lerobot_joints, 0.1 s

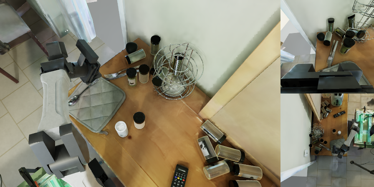R joints 66 120 108 -50 45 57, 280 410 65, 78 3 -63, -2 -100 -6, 23. Camera 171 -14 732, 26 32 -91, 77 -64 -1
{"j1.pos": 66.5, "j2.pos": 120.2, "j3.pos": 107.8, "j4.pos": -49.7, "j5.pos": 44.7, "j6.pos": 57.4, "grip.pos": 31}

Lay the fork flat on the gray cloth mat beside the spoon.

{"j1.pos": 62.6, "j2.pos": 126.6, "j3.pos": 116.6, "j4.pos": -56.4, "j5.pos": 48.5, "j6.pos": 63.8, "grip.pos": 31}
